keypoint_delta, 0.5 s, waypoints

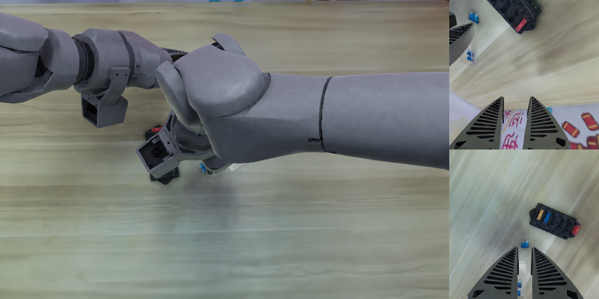R -18 744 181, -1 100 0, -52 0 85, 26. L -41 691 339, 57 74 35, -75 28 60, 50. Base. Camera 786, 2 96 26, 100 -2 0

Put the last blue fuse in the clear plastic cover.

R496512498497499503502499496 L500500500496501503503499497 B500500500
